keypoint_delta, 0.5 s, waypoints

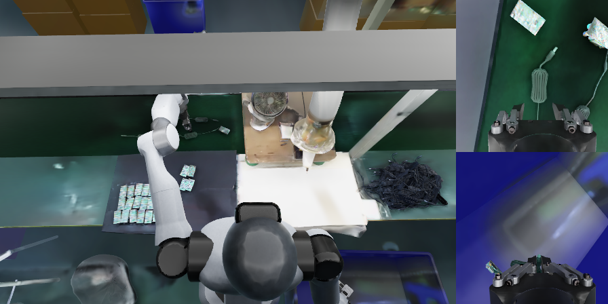R 658 1579 -143, 48 87 1, 66 -35 -67, 8. L -219 1086 704, 13 99 3, -28 0 96, 49. Camera 1927, -1 89 45, 100 1 0

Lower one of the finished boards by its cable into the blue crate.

R496532501513494478501498488 L498501504499500503493502501
